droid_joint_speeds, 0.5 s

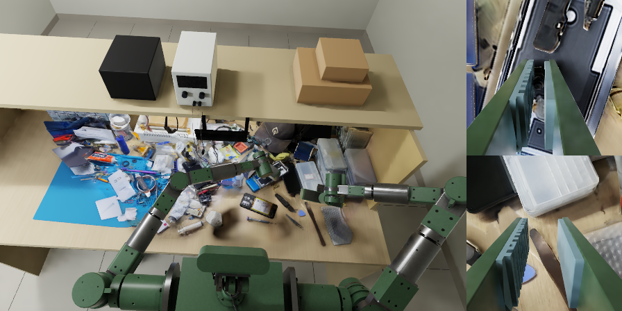R joints 38 59 -42 -118 79 57 97, 437 -352 100, 46 -7 -88, -18 -98 -1, 21. L joints -8 115 21 -45 -101 60 -32, 591 -154 31, 29 -23 -93, -62 -79 0, 8. Camera -108 11 1195, 56 0 -83, 4 -100 3

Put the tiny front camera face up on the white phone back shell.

[0.00, 0.00, 0.00, 0.00, 0.00, 0.00, 0.00, 0.77, 0.00, 0.00, 0.00, -0.01, 0.01, -0.01, -0.01, 0.74]
